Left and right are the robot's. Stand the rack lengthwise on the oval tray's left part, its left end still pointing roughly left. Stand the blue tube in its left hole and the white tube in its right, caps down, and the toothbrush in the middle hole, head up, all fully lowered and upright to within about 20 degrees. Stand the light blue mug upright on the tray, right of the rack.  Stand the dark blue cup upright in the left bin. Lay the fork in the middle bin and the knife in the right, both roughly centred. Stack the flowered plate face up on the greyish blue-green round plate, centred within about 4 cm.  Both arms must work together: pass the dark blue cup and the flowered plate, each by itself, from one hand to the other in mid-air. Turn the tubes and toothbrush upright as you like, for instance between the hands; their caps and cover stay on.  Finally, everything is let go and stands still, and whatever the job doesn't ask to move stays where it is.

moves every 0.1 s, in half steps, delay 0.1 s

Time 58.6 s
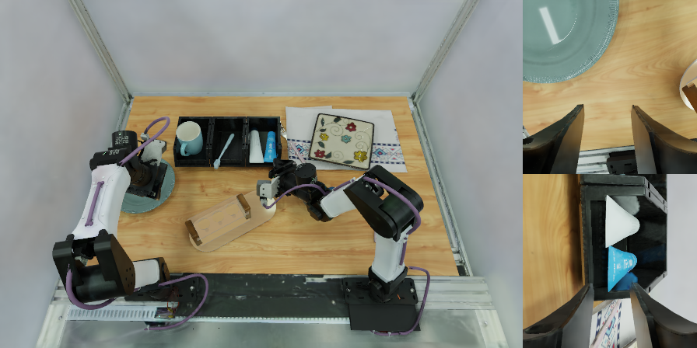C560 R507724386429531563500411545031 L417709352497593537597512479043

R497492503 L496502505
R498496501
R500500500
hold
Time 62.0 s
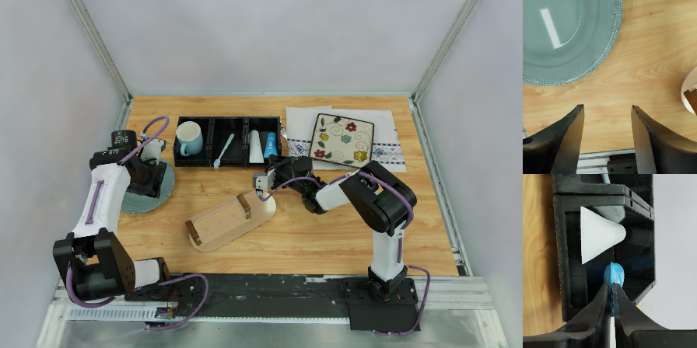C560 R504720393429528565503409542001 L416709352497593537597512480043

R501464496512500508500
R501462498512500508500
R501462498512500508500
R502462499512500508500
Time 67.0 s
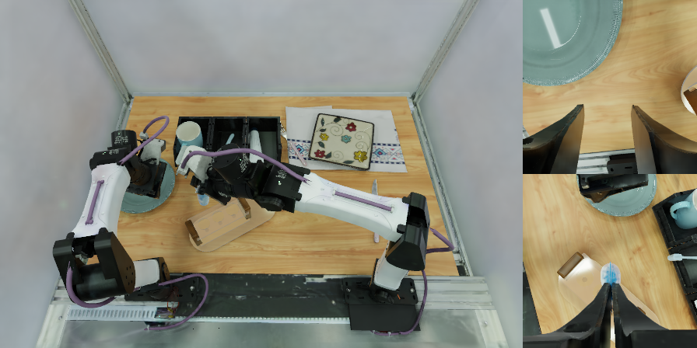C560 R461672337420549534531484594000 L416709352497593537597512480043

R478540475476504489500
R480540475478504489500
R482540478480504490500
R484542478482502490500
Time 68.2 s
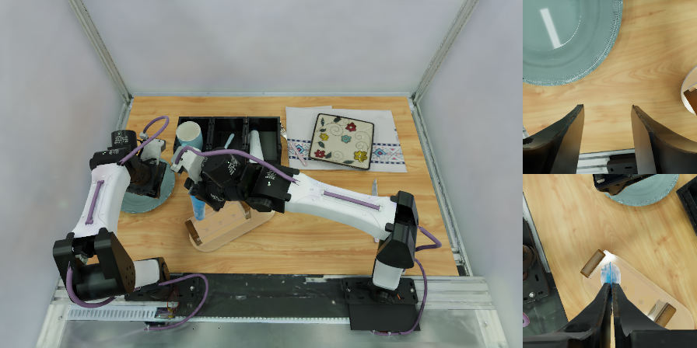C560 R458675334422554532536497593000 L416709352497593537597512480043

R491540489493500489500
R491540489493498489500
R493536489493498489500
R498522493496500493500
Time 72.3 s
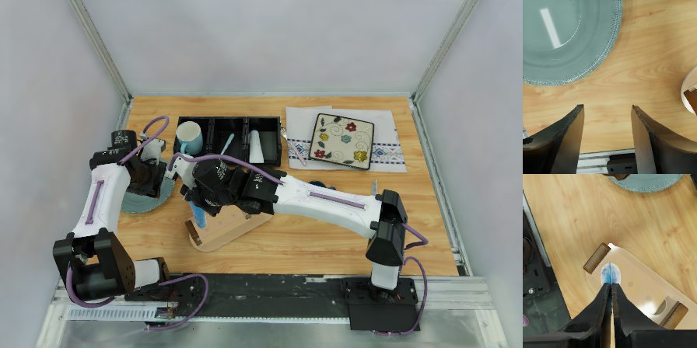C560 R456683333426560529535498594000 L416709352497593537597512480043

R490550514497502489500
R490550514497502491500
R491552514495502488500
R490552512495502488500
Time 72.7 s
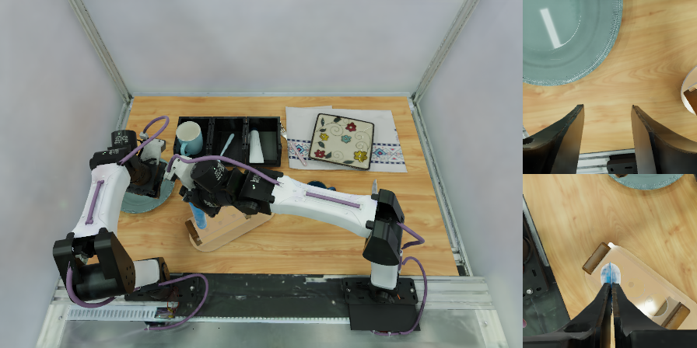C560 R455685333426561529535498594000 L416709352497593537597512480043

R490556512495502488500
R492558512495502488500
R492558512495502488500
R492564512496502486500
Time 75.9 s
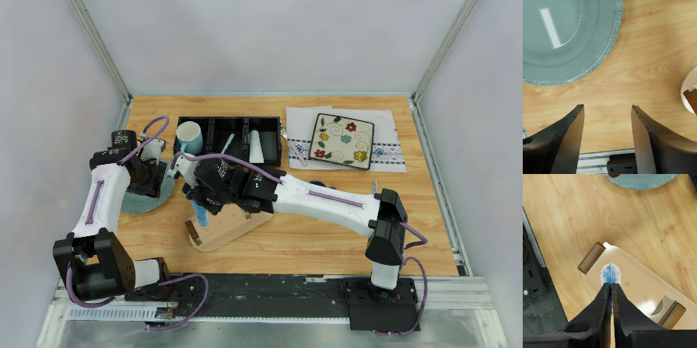C560 R457685335426560530537498593000 L416709352497593537597512480043

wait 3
R498502499
R498504499
R496510499501500498500
R494516500499500496500
R493520502
R493520502
R491524503
R489530503498500493500
R488532505498500493500
R488536505498500493500
R486540504499500491500
R484544504497500491500
R484548504497500491500
R484546505497500491500
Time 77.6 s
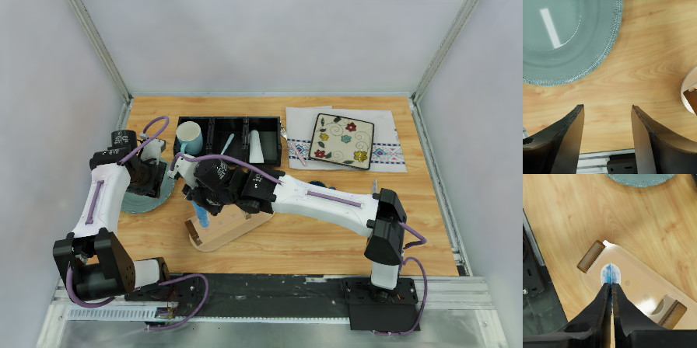C560 R456687335427562530537498593000 L416709352497593537597512480043

R484542505499500491500
R484544505499500491500
R484546505497500491500
R483546507497500491500
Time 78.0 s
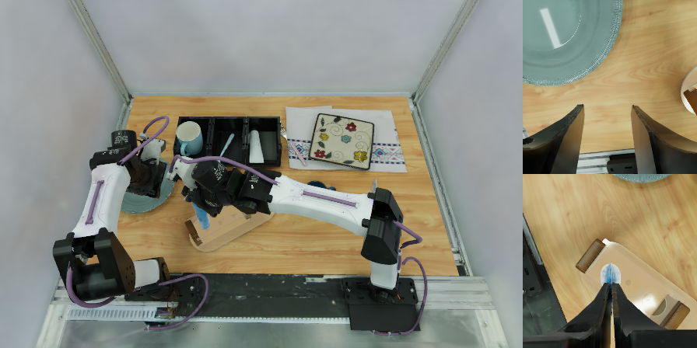C560 R456689335428563529537498593000 L416709352497593537597512480043

R484548505497500491500
R484542505499500491500
R484540504499500491500
R484540505499500491500
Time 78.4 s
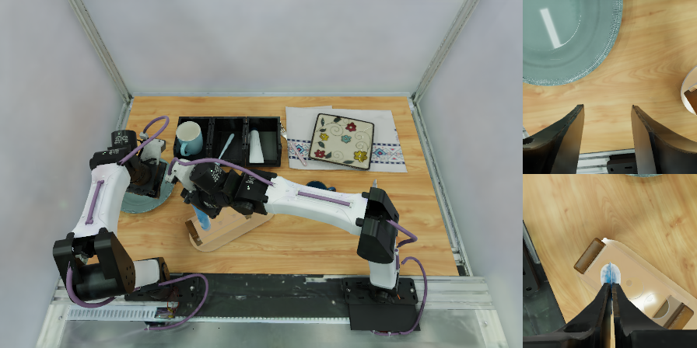C560 R456692335430565529536498593000 L416709352497593537597512480043

R484546505497500491500
R483548507497500491500
R484546505497500491500
R484540504499500491500
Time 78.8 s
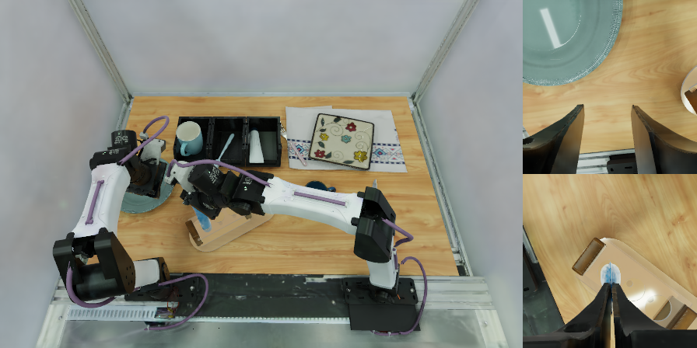C560 R455695335431567528536498593000 L416709352497593537597512480043

R484534504498500493500
R486528504
R488524507
R486522504
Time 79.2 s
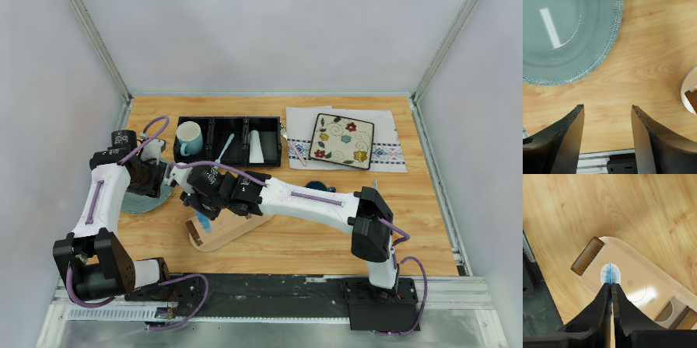C560 R455697335432568528536498593000 L416709352497593537597512480043

R486522504
R489520503
R495512503
hold
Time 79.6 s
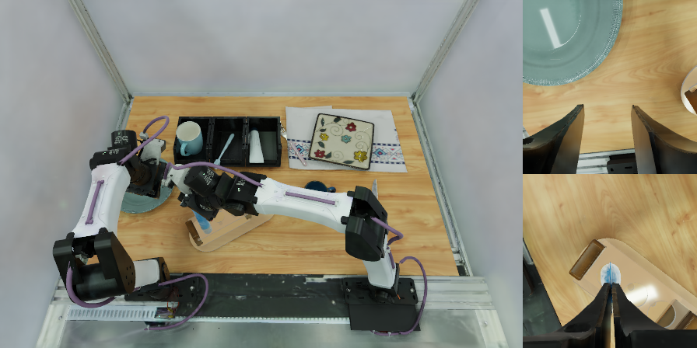C560 R453699336433569527536498593000 L416709352497593537597512480043

hold
hold
R500502500500500500524
R500502500500500500524
R502504501500500500521
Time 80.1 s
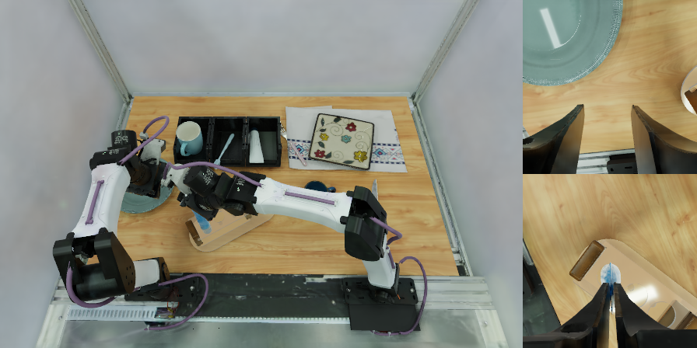C560 R453699336433569527536498593022 L416709352497593537597512480043

R500504500
R500504500
R501502498
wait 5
R512482495501500502500
R523462492503500505500
R533446493506498508500 L505502510506510500500
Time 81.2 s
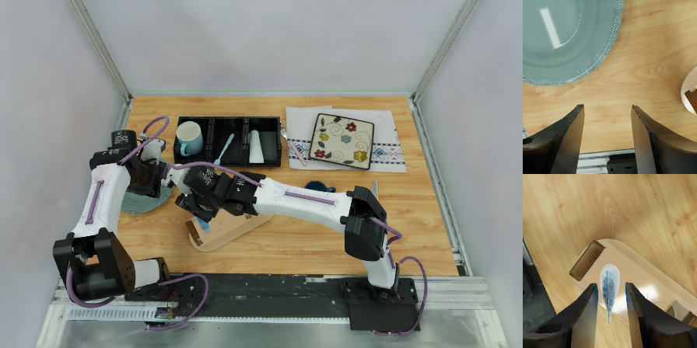C560 R454700336434570527536498593024 L416709352497593537597512480043

R540422498509498513500 L512502522513520500500
R545418516516496515500 L520502536521532500500
R547432531521494515500 L529496549531540501500
R552462549524494511500 L533492556537546503500
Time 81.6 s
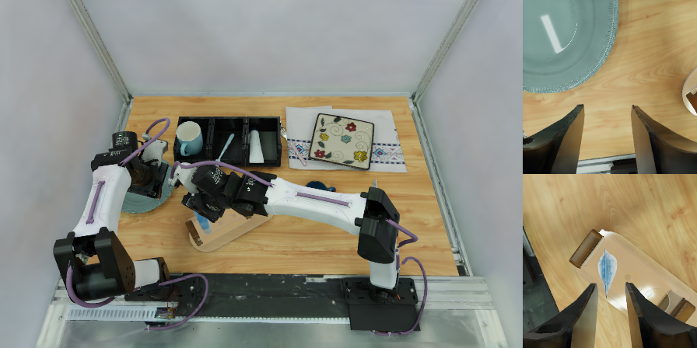C560 R460694336431566529536496593024 L417712354500591540595512472043

R552482556527492508500 L540488560541550502500
R546490554529490509500 L541486563543552503500
R541484552533486510500 L541486563544552505500
R536478555536484511507 L544486562546552506500
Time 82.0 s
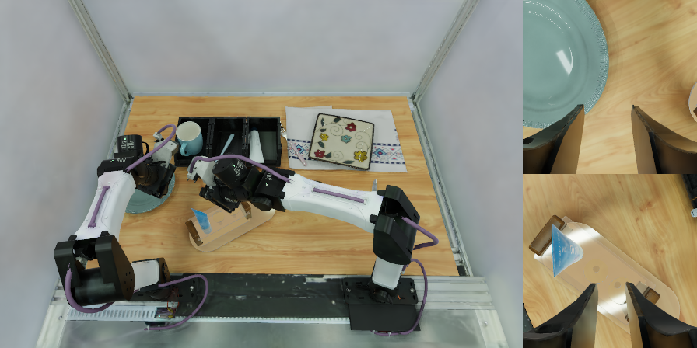C560 R469698345431564534535487593024 L422714360510585552588517455043

R533476556538484512507 L543482563548552506500
R531478557541482510505 L543482563550552507500
R529482557543480509500 L543480563550552507500
R527484556546476508500 L543482563550552507500
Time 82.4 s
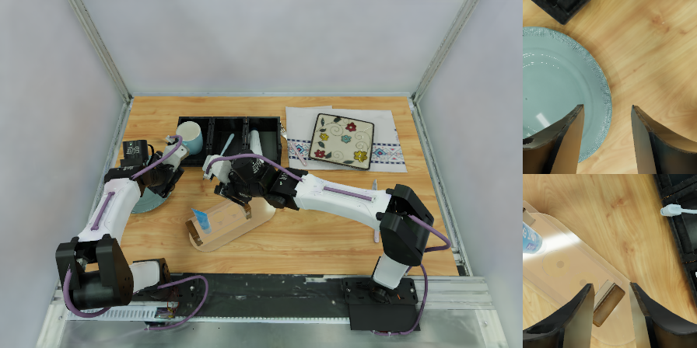C560 R476702354429559539530475592030 L426716366521576561576527440043

R525484556550474509500 L545480564552552508500
R522484557554474508500 L545480564553552510500
R520482556556472507500 L548484563553552512500
R518482556559472506500 L550486563551550511500
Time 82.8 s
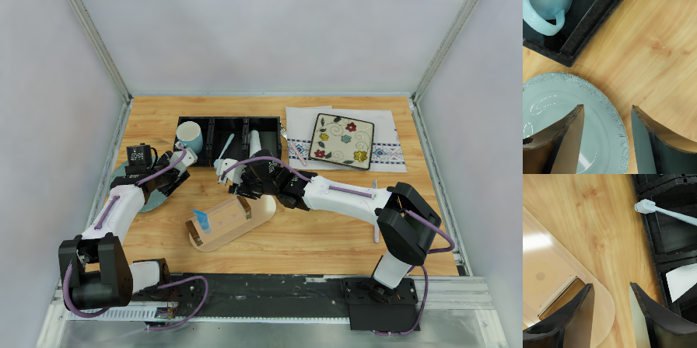C560 R482708362426553542521458588030 L431717372532565569561542432043

R516480557561470504500 L550490563551550511500
R516486557562472502500 L551490559550550513500
R515494555561472500500 L551488558552550514500
R515508553556476496500 L554486556552550516500
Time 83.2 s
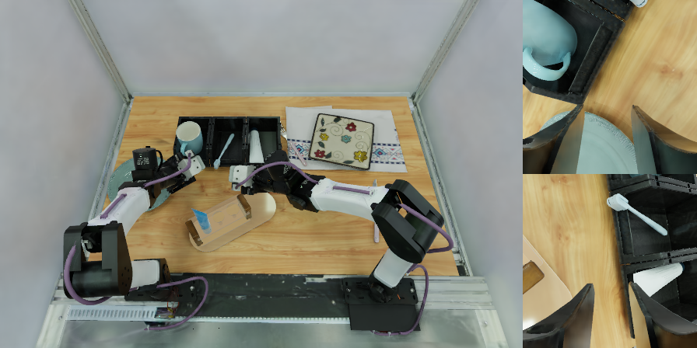C560 R487710371422542546511437577030 L436721379543556571543556429043

R516524549550480492500 L555486552552550516500
R514528542542484492500 L555488546550550515500
R514524538538486493500 L555488540547548517500
R509516532531488495500 L554488529543546515500
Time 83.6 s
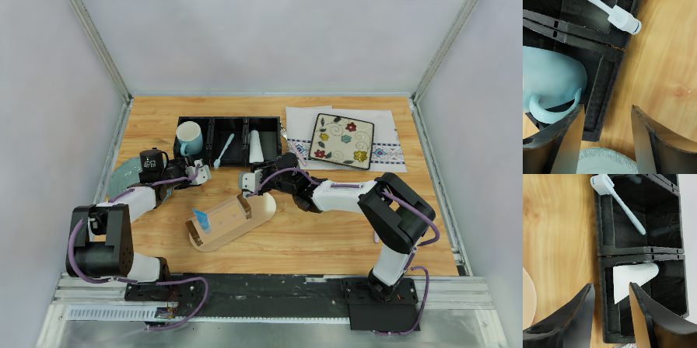C560 R492717379421539548503424565030 L441723385554547569525570433043

R508514528526490496500 L552488522541542515500
R506512521522494496500 L548490513536538511500
R505514516518494497500 L544494507533534510500
R507514512514496496500 L539494502529530509500
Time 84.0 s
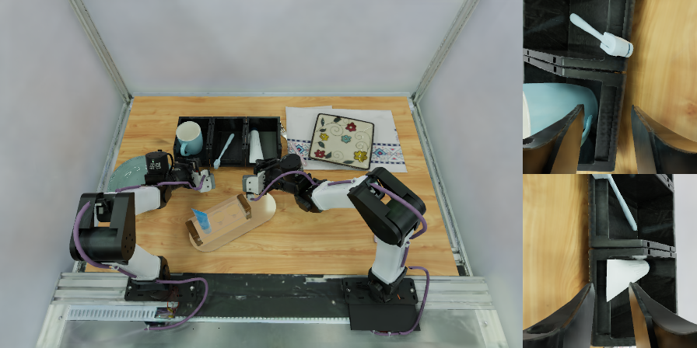C560 R493720382421536550499419558030 L446725387561543566511579439043

R507512512511496497500 L536494498525528508500
R507512511511496497500 L533492495523526507500
R505512510509496499500 L529492494521524506500
R506514508507496498500 L528494492517520505500
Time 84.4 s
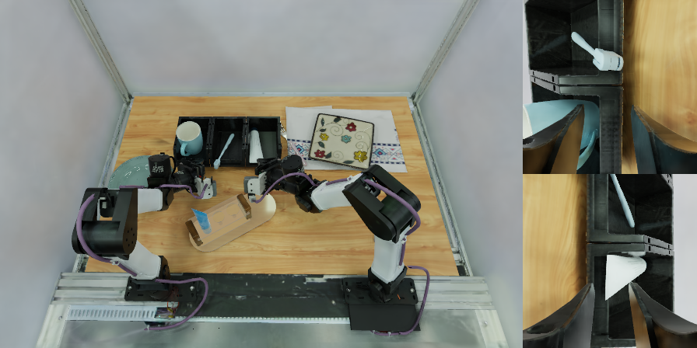C560 R495722385422535551498416554030 L449725386567540563501584446043

R504514507507498498500 L528498490515520505500
R505514506507498498500 L526498489513518504500
R505516506505498497500 L524500489511516504500
R505512504 L521498492510514501500
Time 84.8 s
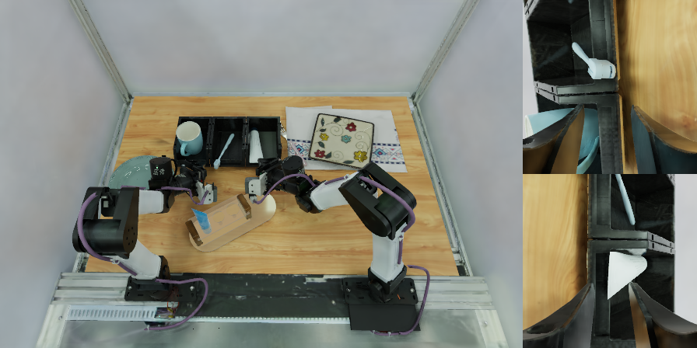C560 R495724386422535552497415552030 L450726385569540561495586449043

R506506502 L518494495508512500500
L517492499507510498500
L515492500505508497500
L515492500505508497500
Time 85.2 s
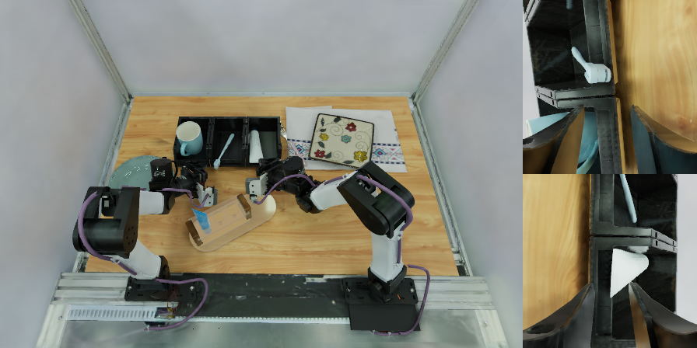C560 R496725386422535552496414552030 L451727384570539560494587451043

L515492500504506499500
L513494500504506499500
L510494501
L504496501
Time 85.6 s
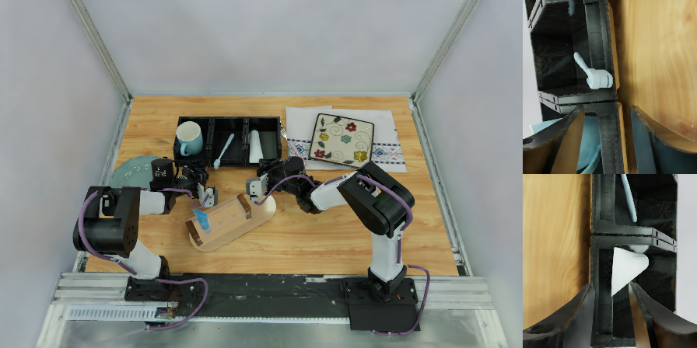C560 R496725386422535552496414551030 L453726384572538559493588452043

hold
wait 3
R499508510 L506502506498502499500
R498514520500502500500 L514504510
R491512531 L520504517498504499500
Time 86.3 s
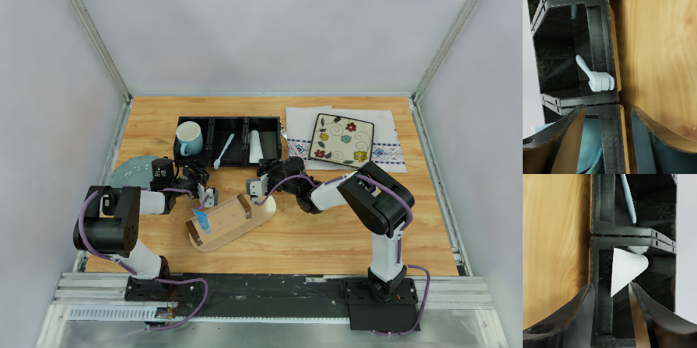C560 R496726387422535552495414552030 L454727384572538557492587452043

R480502538 L520496525502506501500
R470478543507502504500 L515488532
R469470541508502507500 L512486531
R479484527505502504492 L513490525502502499500
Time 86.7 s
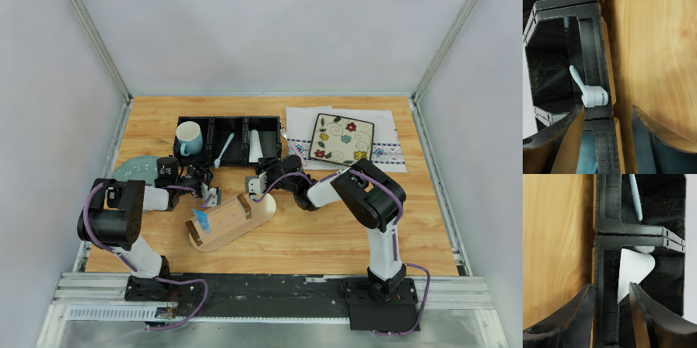C560 R494728391422535553496414551030 L457728386574539555491587451043

R486494517503502503492 L511490524
R490492512503502503494 L509490526502502501500
R490486512 L509490524
R490480514505502504477 L509490524
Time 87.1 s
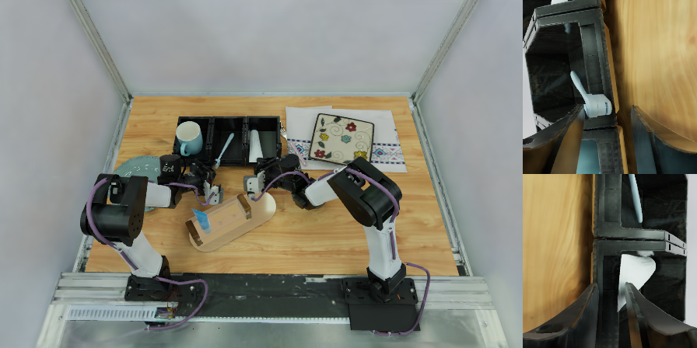C560 R494729391422535552496414551023 L458729388575539554490587451043

R490482512505502504477 L511494520502502501500
R491486510501500502486 L507496517
R494500505 L502494515
R494498505 L500490513502498501460
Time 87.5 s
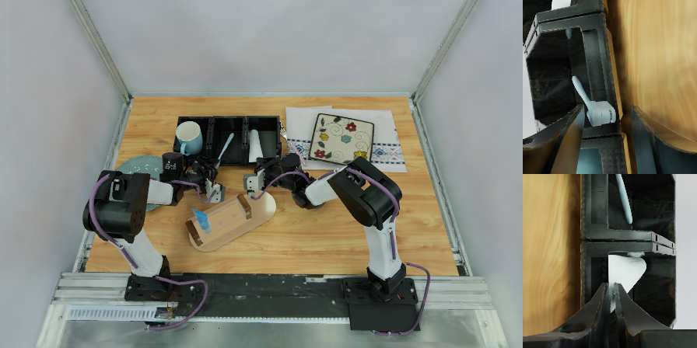C560 R494727393422532554497413549004 L460729389576539552489586451043

R494500505 L500488515502498501460
R497500503 L498492512500498500470
L496498507498496501476
L495496509498496499476
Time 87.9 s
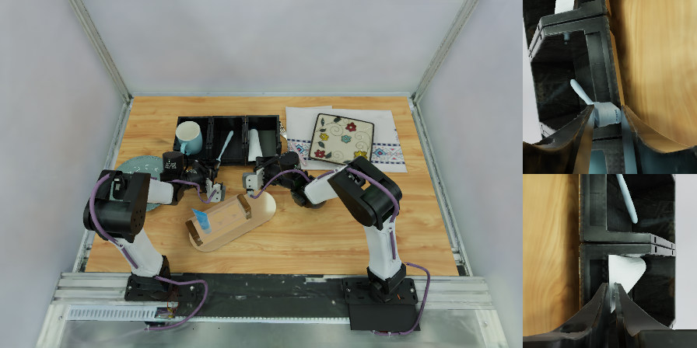C560 R493727393422533554497413549003 L460728390576538552489587452025

L496496507500496500476
L496498507
L496498505
R499488496501500502498 L496498505
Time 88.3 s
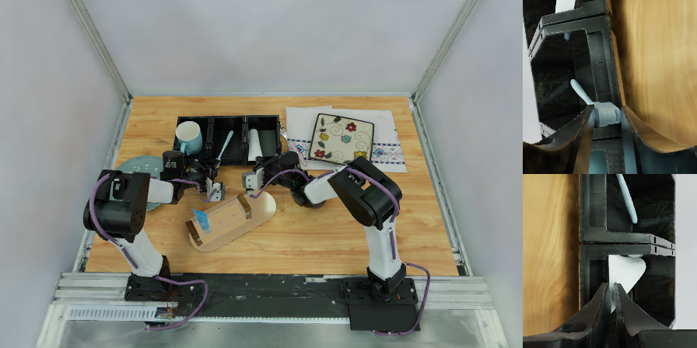C560 R493726394422533554497413549003 L460728390576538552489587452025

R501476496503500503498 L496498505
R502464494505500506498 L497498503
R504454495506500506498 L497498503
R504448493508500507498 L497498503
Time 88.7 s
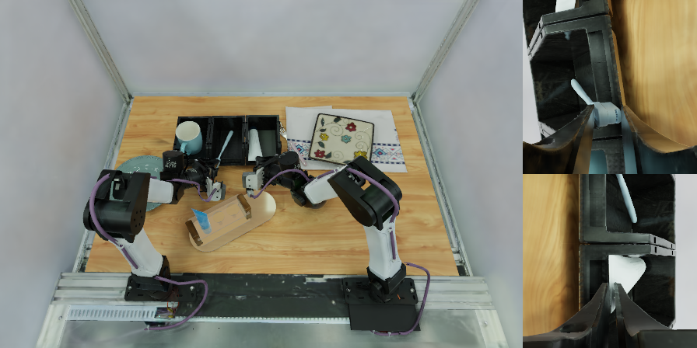C560 R493726394422533554497413549003 L460728390576538553490587452025

R506442494510500507498 L497498503
R506446494510500507498 L497498503
R507450492508500507498 L497498503
R507452490508500507498
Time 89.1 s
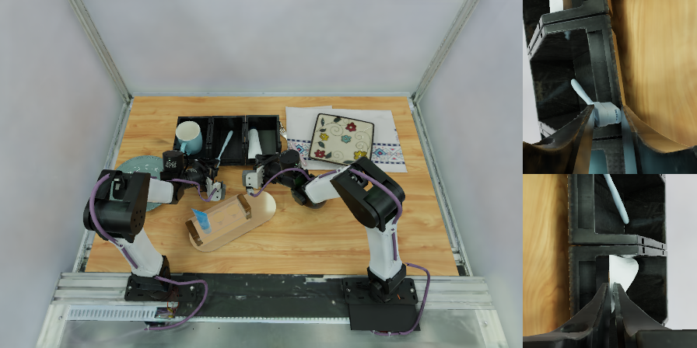C560 R493723394422531554499412548002 L460728390576538553490587452025

R507450490508500507499
R507448490510500507499
R507452490509500505499
R507458490509500505499
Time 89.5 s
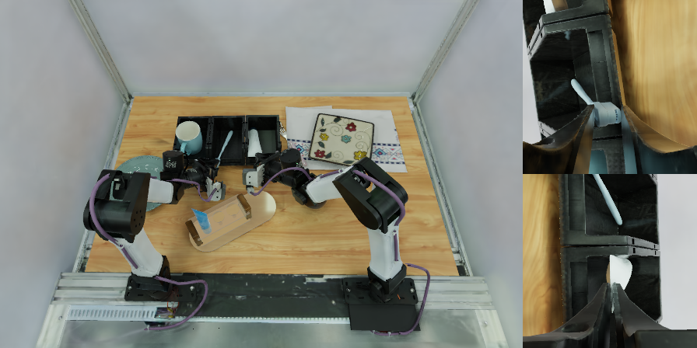C560 R493721394422529555500412547002 L460728390576538553490587452025

R507464490509500505499
R507466490507500504499
R507468490508500502499
R507468490508500502499
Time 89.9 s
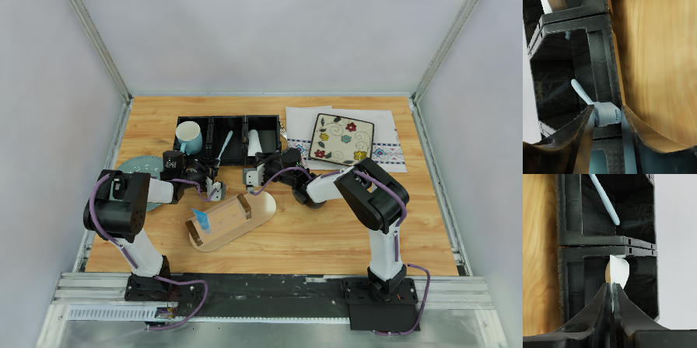C560 R493720393422529555500412547001 L460728390576538553490587452025

R504470493508500502499
R501476498508500502500
R500488500
R499492502
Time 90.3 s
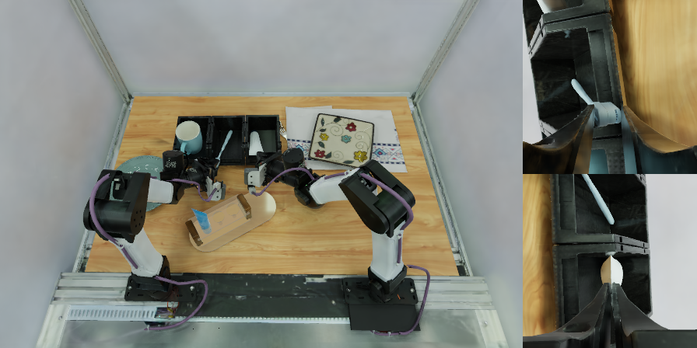C560 R494717392421527555501411546001 L460728390576538553490587452025

R498492501
R498492501
R498492501
R498492501 L501484498504500499490
R498492501 L499468496509500499490
R498492501 L500450494515500498490
R498492501 L499434491520502498490
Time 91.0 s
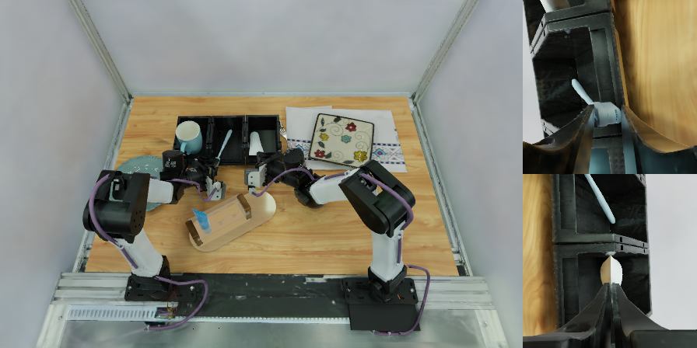C560 R494717392421527555501411546000 L459725391575537555490589455025

R498494501 L501432482520504498490
R498494501 L502438473516504496490
R499494502 L503442470516504496477
R499496502 L502444467516504496478
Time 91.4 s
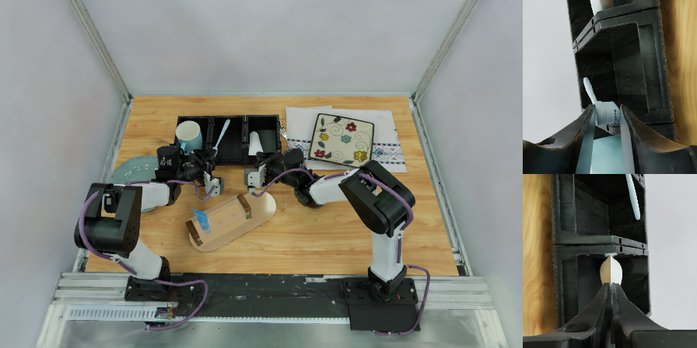C560 R494716392421527555501411545000 L459712392575528560491594467023

R499496502 L500454466509502497478
L498458466506500495490
L496466457488492492490
L497480443469486486490
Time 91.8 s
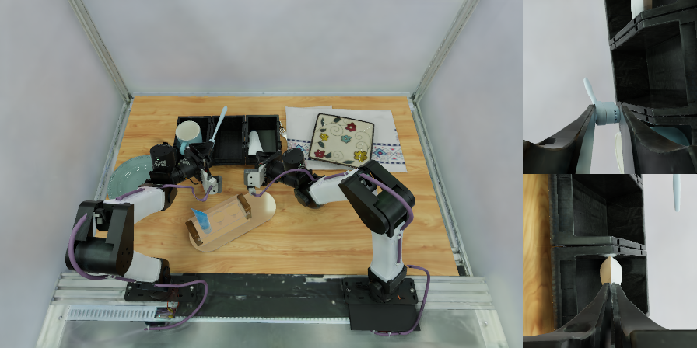C560 R494716392421526555501410544000 L459700391574520564493597478023

L498484430455478482490
L502486425446472477490
L507488423443470474490
L504484426442468472490
